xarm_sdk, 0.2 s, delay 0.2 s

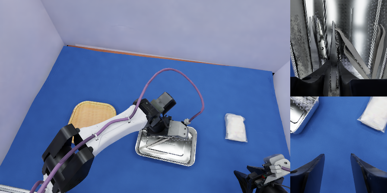R 237 -316 142, 74 40 -54, 47 -88 0, 44. L 343 -26 26, -4 -42 -91, -100 5 2, 11. Camera 143 -1 749, 45 7 -89, 17 -99 0
right.set_servo_cartesian([236.5, -315.6, 142.3, -179.6, -57.4, 27.5])
right.set_gripper_position(432)
left.set_servo_cartesian([343.4, -25.9, 26.5, 178.7, -24.7, -92.5])
left.set_gripper_position(108)

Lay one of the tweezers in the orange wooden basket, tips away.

right.set_servo_cartesian([236.4, -315.5, 142.2, -179.4, -57.4, 27.5])
right.set_gripper_position(421)
left.set_servo_cartesian([343.5, -30.2, 41.4, 179.1, -24.2, -93.1])
left.set_gripper_position(0)
